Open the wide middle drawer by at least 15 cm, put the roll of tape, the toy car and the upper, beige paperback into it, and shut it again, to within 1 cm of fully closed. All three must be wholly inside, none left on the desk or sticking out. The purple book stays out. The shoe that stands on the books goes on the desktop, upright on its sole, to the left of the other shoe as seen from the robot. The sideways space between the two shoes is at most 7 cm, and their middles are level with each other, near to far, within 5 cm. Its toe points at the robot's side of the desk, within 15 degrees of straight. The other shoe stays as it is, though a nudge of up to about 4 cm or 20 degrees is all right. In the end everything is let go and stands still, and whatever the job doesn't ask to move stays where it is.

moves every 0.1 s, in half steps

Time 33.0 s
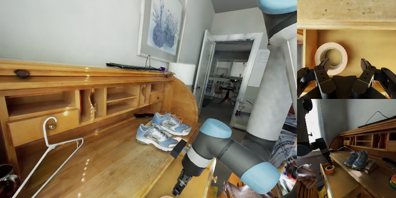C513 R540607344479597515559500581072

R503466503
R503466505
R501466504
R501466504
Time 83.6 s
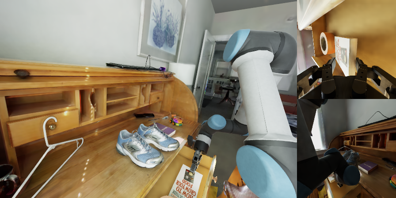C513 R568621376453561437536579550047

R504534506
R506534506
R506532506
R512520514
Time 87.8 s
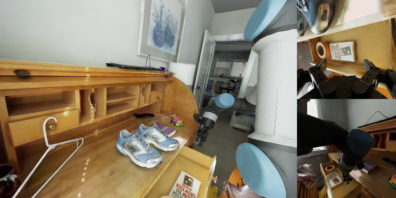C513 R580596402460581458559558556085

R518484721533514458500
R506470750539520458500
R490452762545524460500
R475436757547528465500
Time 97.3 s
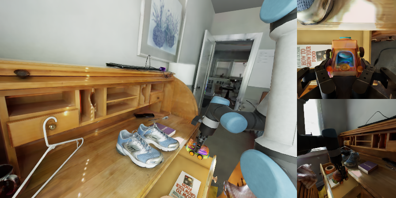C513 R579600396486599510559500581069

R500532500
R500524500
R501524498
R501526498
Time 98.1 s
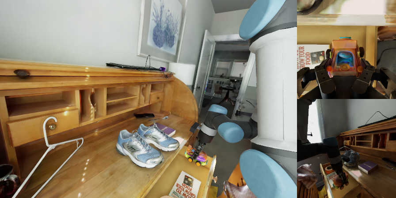C513 R579611397486599510559500581069

R500532500
R500532500
R500522500
R500524500
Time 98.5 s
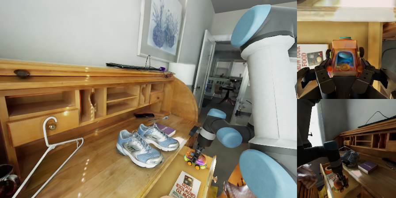C513 R579616396486599510559500581069

R500526500
R500534500
R499532502
R499532504
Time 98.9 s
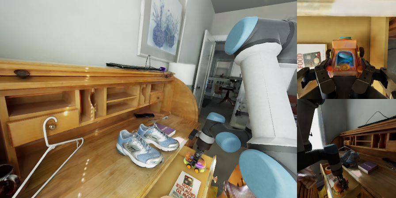C513 R579622396486599510559500581069

R499532502
R499534502
R499524502
R501518504
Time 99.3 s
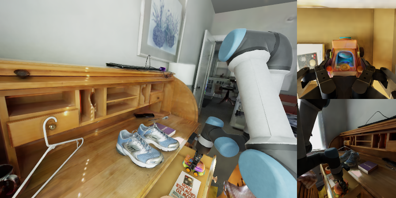C513 R579627396486599510559500581069

R501512503
R499514502
R499510502
R499506502500500500514
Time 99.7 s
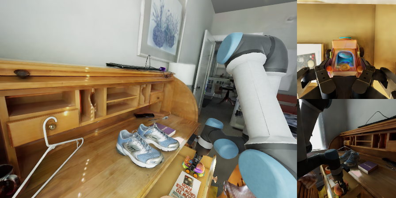C513 R579629396486599510559500581069

R501502503500500500514
R501500503500500500514
R501500503500500500508
hold
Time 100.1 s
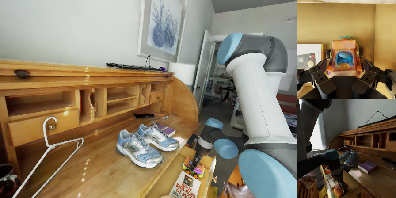C513 R579629396486599510559500581083

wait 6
R500488500
R500476500
R500466500
R500466500
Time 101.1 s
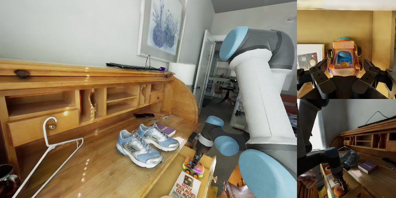C513 R579625396486599510559500581083

R500466500
R500466500
R501466498
R499470497
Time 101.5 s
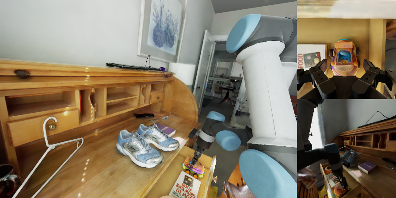C513 R579619397486599510559500581083

R503470497
R506470496
R510466495
R506476496
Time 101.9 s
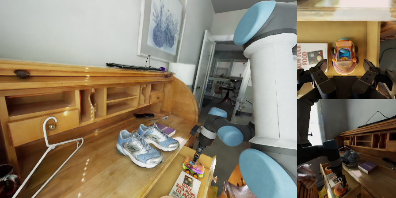C513 R580614396486599510559500581083

R510476495
R513478492
R520472492
R520474492
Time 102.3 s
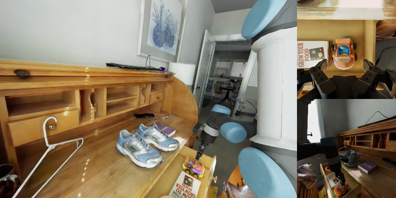C513 R583610395486599510559500581083

R520474492
R518474491
R518474491
R511482493
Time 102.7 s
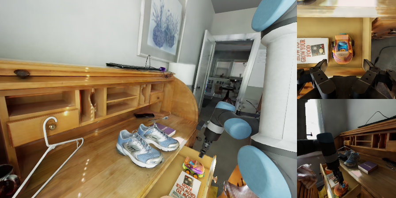C513 R586605394486599510559500581083

R506492496
hold
hold
hold
R510500495502500501463
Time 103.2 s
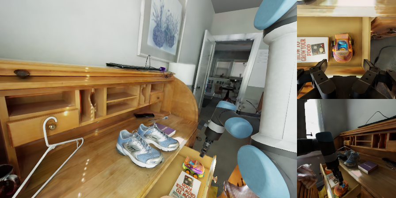C513 R587604394486599510559500581082

R521500492502500501463
R530500491502500501465
R532500492500500500481
R533502490
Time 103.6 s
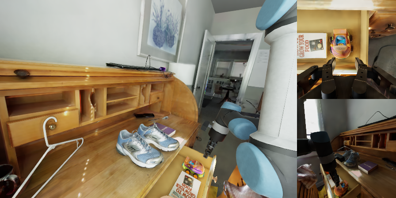C513 R592605392486598511559500581046

R533502490
R531500489501500503500
R530500491
R521500494
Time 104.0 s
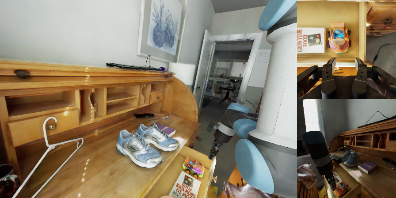C513 R598605391485598511559500581046

R521500494500500500469
R523500493502500501469
R530502491502500501472
R530502491502500501488
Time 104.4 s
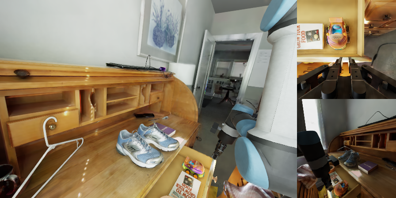C513 R601605390484598512559500581015

R532502492
R533500490
R528502492
R526506492499500502487
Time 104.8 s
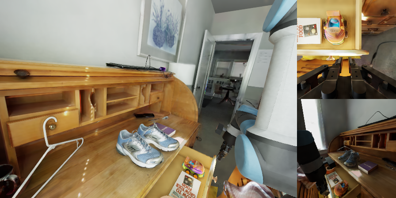C513 R607605388484598512559500581015

R526510492501500503487
R517508493501500503489
R515514494
R512520496
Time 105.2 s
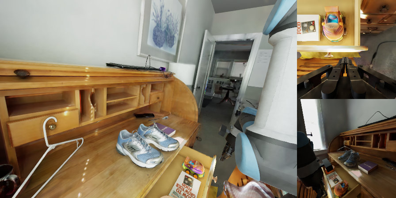C513 R611607387483598513559500581003

R514530496
R508532496500500500490
R505534497
R501534498
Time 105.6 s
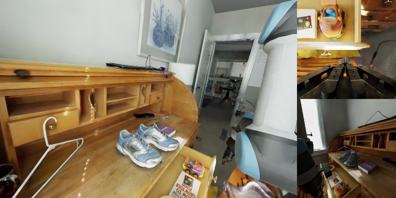C513 R613613387483598513559500581001

R500534500
R498534499
R500534500
R497534501
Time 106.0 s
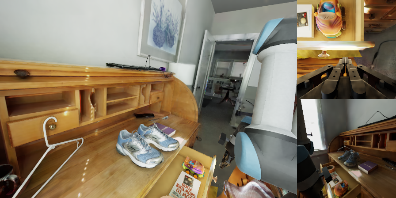C513 R612619386483598513559500581001

R499522502
R495514503
R494510506
R483510513501500503499
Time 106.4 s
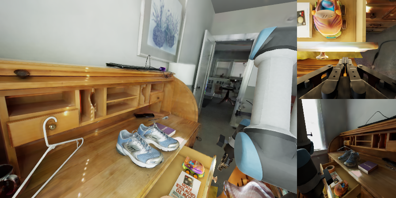C513 R611622387483598513559500581001

R477506518503500505499
R472502520504500506499
R472502520504500506499
R474502521
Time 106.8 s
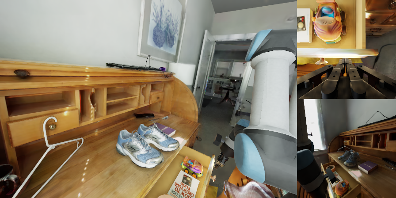C513 R607622390480597515559500580001

R474502521503500505499
R472502520504500506499
R472500522504500506499
R472500522505500504499
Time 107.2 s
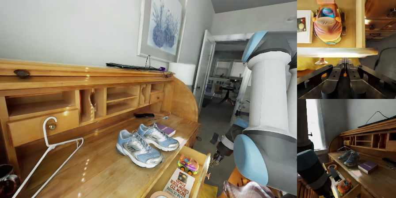C513 R602622394477596517559500580001

R472500522503500503499
R480500515
R480500515503500505499
R478500516
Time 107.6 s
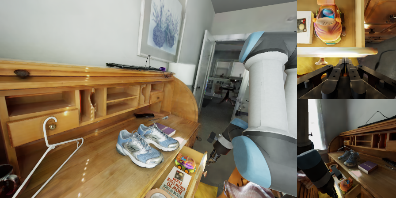C513 R599622397475595518560500580001

R470500522504500506499
R470500522504500506499
R472500522504500506499
R480500515
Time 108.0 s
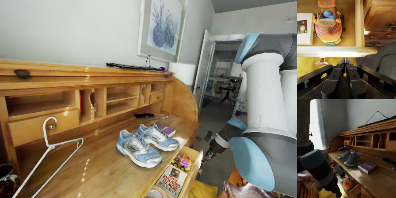C513 R594622400472594521560500580001

R480500515503498503499
R478500516
R470500522504500506499
R470500522504500506499
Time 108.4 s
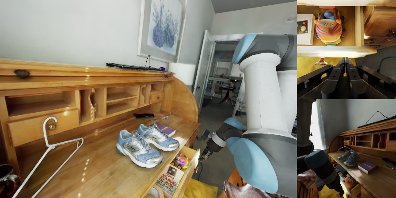C513 R591622403470593522559500581001

R470502520504500506499
R480500515
R480500515503500503499
R478500516503500505499
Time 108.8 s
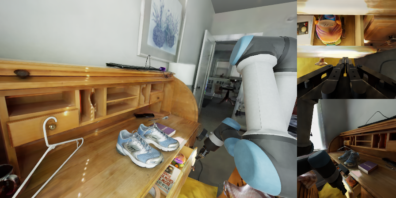C513 R586622406468592524559500581001

R470500522504500506499
R470500522504500506499
R470500522504500506499
R480500515
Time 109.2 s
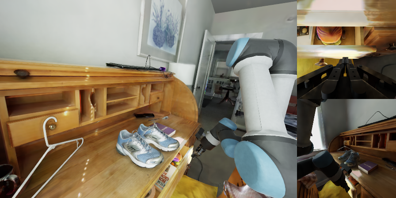C513 R581622409465590526559500580001

R480500515503500503499
R478500516503500503499
R470500522504500506499
R470500522504500506499
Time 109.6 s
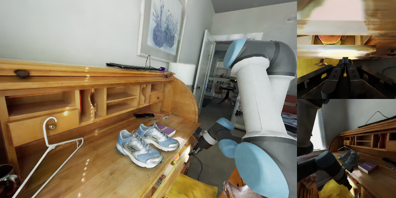C513 R578622412463589528560500580001

R470500522504500506499
R480500515
R481500513
R480500515503498503499
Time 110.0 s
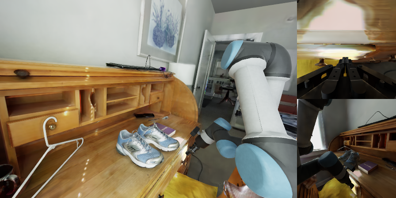C513 R574622415461587529560500580001

R478500516
R484500511
R492500506
R494500504
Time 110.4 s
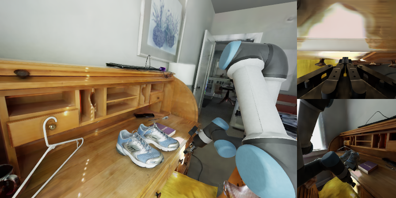C513 R572622416460587530559500581001

R497500501
R500500500
R509494492
R514486488
R520478485
